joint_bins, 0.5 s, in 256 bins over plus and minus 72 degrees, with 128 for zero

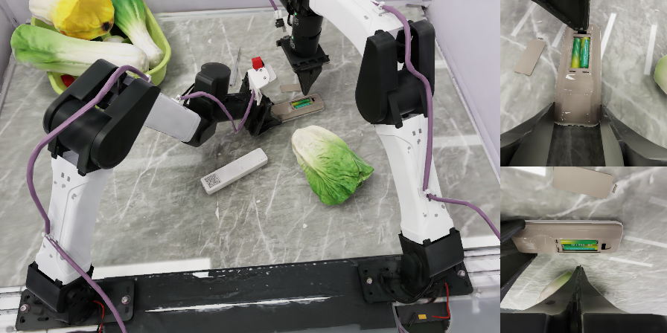R joints 19 141 133 -80 0 4, 426 -155 67, 2 1 -100, 26 -97 -1, 0. L joints -37 131 69 42 34 12, 396 -88 23, 30 -91 -29, -95 -31 0, 49. Camera -130 9 715, 48 -4 -87, -8 -100 0

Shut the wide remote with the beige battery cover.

128 129 129 128 128 132 0 128 128 128 128 128 128 101
